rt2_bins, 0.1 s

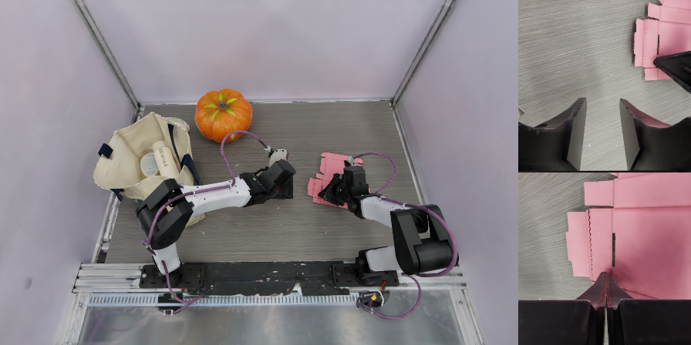R 283 -203 19, 62 31 -72, -18 -84 -52, 0. L 268 -65 90, 58 -38 -72, -22 -92 32, 37. Camera -168 12 962, 50 1 -87, -1 -100 -2

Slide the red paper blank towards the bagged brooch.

0 128 128 128 128 128 128 255 128 128 127 128 128 128 151
